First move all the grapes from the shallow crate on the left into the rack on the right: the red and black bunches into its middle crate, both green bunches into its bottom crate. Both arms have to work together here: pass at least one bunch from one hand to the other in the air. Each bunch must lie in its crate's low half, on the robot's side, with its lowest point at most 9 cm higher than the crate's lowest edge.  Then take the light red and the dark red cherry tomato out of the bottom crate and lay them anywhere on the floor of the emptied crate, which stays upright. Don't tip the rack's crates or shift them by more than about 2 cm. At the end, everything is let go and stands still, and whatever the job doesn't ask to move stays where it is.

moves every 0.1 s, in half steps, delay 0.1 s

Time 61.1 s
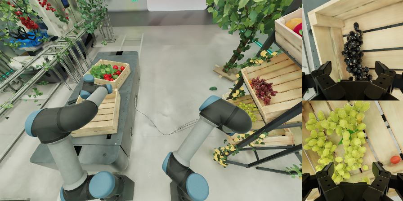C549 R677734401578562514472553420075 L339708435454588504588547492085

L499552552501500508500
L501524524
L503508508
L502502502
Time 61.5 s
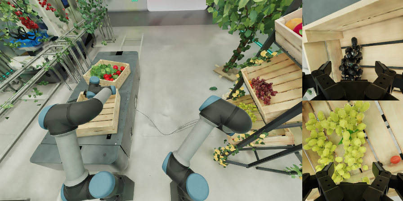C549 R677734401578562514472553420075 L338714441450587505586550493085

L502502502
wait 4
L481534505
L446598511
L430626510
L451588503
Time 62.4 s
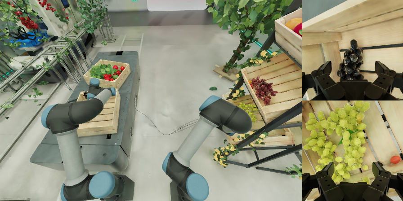C549 R677734401578562514472553420075 L331728443450587505586550492085

L482528500
hold
hold
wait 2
L498500498500500500460
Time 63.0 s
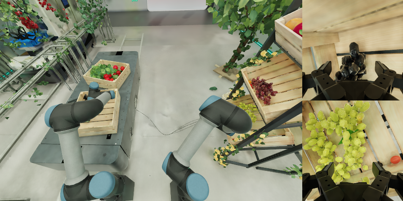C549 R677734401578562514472553420075 L329731443450587505586550492085

L498502498500500500460
L498502500500500500460
L498502500500500500460
L500502500500500500460
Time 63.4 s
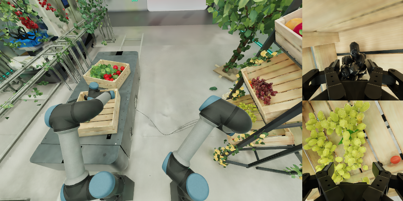C549 R677734401578562514472553420075 L329731443450587505586550493044

L500500498500500500460
L500502498500500500460
L500502498500500500460
L500500500500500500460
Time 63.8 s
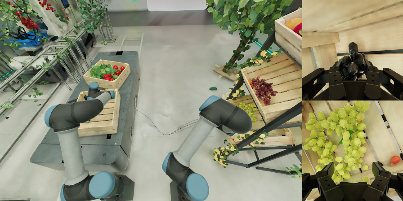C549 R677734401578562514472553420075 L329731443450587505586550493040

L500500498498500500460
L506476501
L522410505
L542328504
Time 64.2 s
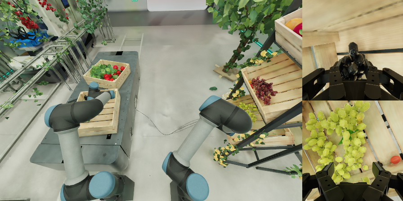C549 R677734401578562514472553420075 L330728443451587504586550492039

L555270496
L555272483
L541332483504500501490
L521412491
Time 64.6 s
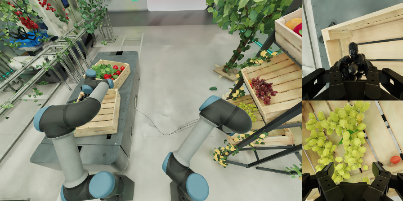C549 R677734401578562514472553420075 L339690440451587504587549492039

L506468501
L501486504
L501488504
L502490502
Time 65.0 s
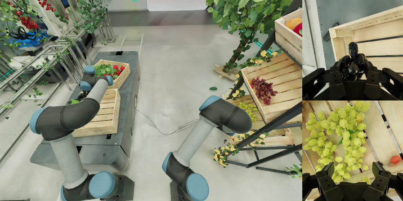C549 R677734401578562514472553420075 L340688440451587504586550492039

L502490502
L502492502
L502494502
L500496502
hold
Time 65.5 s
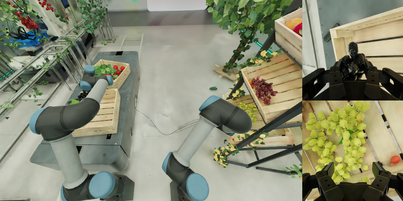C549 R677734401578562514472553420075 L340688440451587505586550493039

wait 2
L527494508505500497490
L602476524516502486490
L708452541530506470490
L807428541541508451490
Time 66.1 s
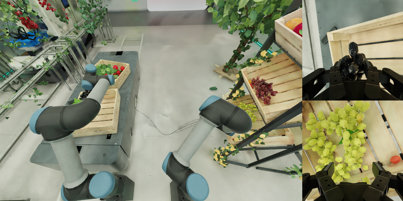C549 R677734401578562514472553420075 L355684444457589513590544496039

L723450521529506464490
L754438501528508455490
L792426474526512445490
L762434472521512450490
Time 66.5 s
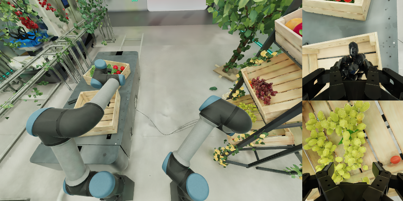C549 R677734401578562514472553420075 L405671446486593534599516497039

L748430446513512451490
L732430425509514453490
L705440432506512458490
L648454436502512468490
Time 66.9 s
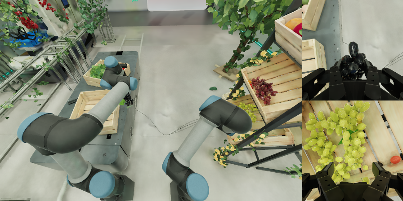C549 R677734401578562514472553420075 L449657435518590541598486488039

L591474456499508480490
L576478462500506482490
L520500489
L500506498
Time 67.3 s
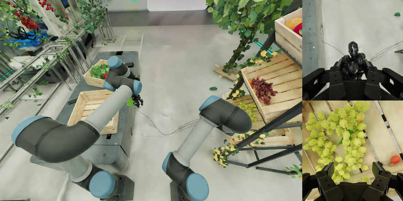C549 R677734401578562514472553420075 L461653429527587541596477485039

L500506498
L500506498
L500506498
L500504500
hold
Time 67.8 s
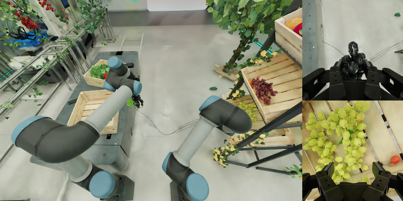C549 R677734401578562514472553420075 L461653429527587540596477486039

hold
R497500506500498502500
R485496522497492504500
R467490548493482507500
R443480575488470511500
R420470596484458514500
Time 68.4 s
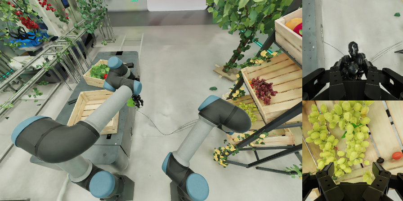C549 R672733407573566518477549416075 L461653429527587540596477486039

R394462610482448516500
R368452621479438517500
R343446626479432519500
R315434624477426519500
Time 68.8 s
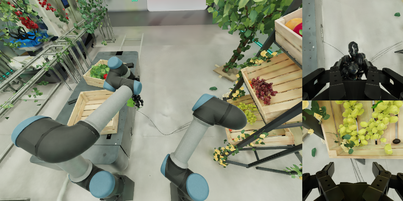C549 R650728428556576532504536407075 L461654429527587540596477486039

R290426614479420519500
R264414600479414521500
R244404582483412524500
R227392559485410522500
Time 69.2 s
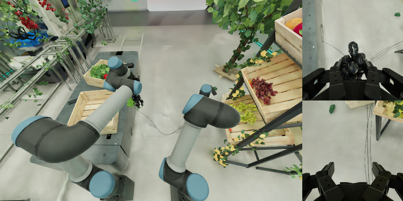C549 R610715446524588542547527416075 L461654429527587540596477486039

R219384532489410523500
R213374504491410523500
R315412494496442516500
R315408476498444516500
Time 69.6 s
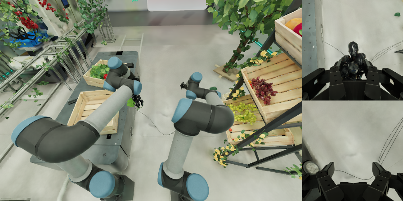C549 R562696449489591539580531448075 L461654429527587540596477486039

R302398456499440520500
R324408461500446516500
R332404448501448518500
R324396431501446518500
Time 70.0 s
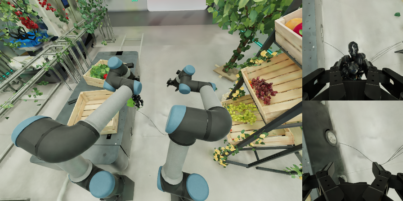C549 R529680441466589530588541478075 L461654429527587540596477486039

R268358397502430527500
R291364390504438527500
R318372388504446527500
R345384392507454525500
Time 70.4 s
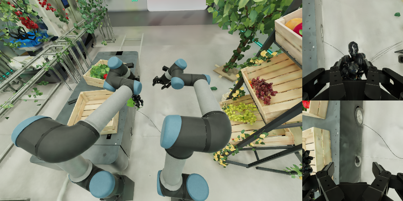C549 R496660424445582515584554508075 L461654429527587540596477486039

R374398402505460521500
R401416416506468517500
R428434436504476513500
R457458460503486508500
